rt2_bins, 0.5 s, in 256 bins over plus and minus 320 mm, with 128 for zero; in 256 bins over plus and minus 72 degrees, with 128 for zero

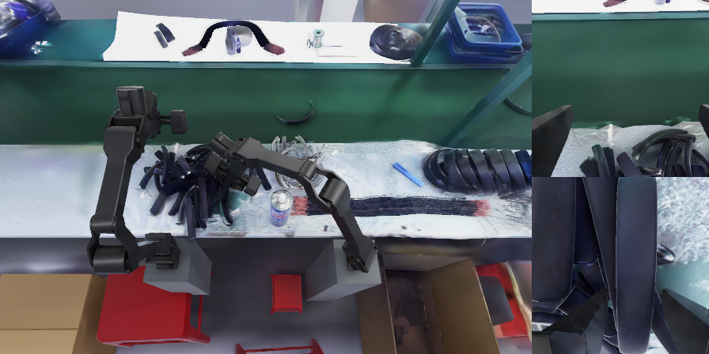R 242 126 67, 4 34 -94, -38 -87 -33, 37. L 355 307 279, 78 1 -63, 1 -100 -1, 86. Camera -190 6 963, 46 -1 -89, 1 -100 2

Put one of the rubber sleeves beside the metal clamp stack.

0 128 128 128 128 128 127 205 128 128 128 128 128 128 0
